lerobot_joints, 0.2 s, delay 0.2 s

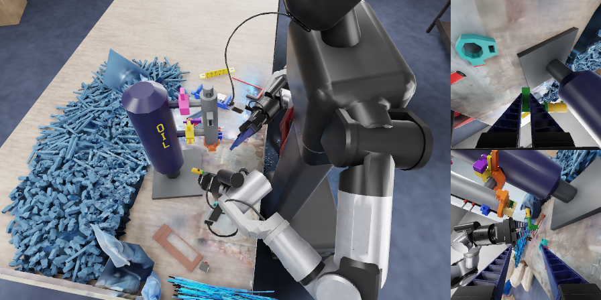R joints 16 -46 49 -115 -19 -24 -36, 222 -16 142, 70 71 -4, 28 -32 -90, 56. L joints -12 56 -30 -130 51 55 -36, 313 96 104, 34 -49 -80, 88 -12 46, 16. Camera 278 469 887, -3 -53 -85, -100 5 0
{"right_j1.pos": 16.3, "right_j2.pos": -46.0, "right_j3.pos": 49.3, "right_j4.pos": -115.3, "right_j5.pos": -19.1, "right_j6.pos": -24.1, "right_j7.pos": -35.9, "right_grip.pos": 54, "left_j1.pos": -12.2, "left_j2.pos": 56.2, "left_j3.pos": -29.8, "left_j4.pos": -129.7, "left_j5.pos": 51.5, "left_j6.pos": 55.4, "left_j7.pos": -36.3, "left_grip.pos": 15}

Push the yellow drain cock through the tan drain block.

{"right_j1.pos": 16.3, "right_j2.pos": -46.0, "right_j3.pos": 49.3, "right_j4.pos": -115.3, "right_j5.pos": -19.1, "right_j6.pos": -24.1, "right_j7.pos": -35.9, "right_grip.pos": 55, "left_j1.pos": 1.3, "left_j2.pos": 50.5, "left_j3.pos": -26.9, "left_j4.pos": -134.6, "left_j5.pos": 46.7, "left_j6.pos": 45.9, "left_j7.pos": -44.0, "left_grip.pos": 0}
